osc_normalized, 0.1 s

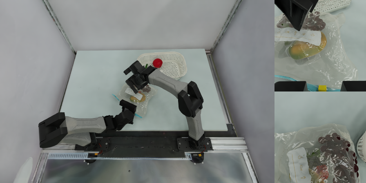R 333 18 105, 34 32 -88, 70 -71 1, 73. L 173 61 55, 72 -41 -56, -47 -88 4, 12. Camera -177 1 955, 50 3 -87, 0 -100 -3

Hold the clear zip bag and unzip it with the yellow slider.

[0.000, 0.000, 0.000, -0.007, -0.004, 0.006, -0.97, 0.034, 0.063, -0.001, 0.009, -0.006, 0.026, 1.00]
